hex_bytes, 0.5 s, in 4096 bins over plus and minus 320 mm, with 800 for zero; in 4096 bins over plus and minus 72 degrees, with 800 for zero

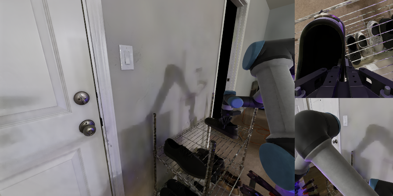R 629 501 850, -3 100 -2, -95 -3 -32, 6. Camera 466, -1 26 97, 100 4 0

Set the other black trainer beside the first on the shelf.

7FC8BF8058027F1A0AFFE
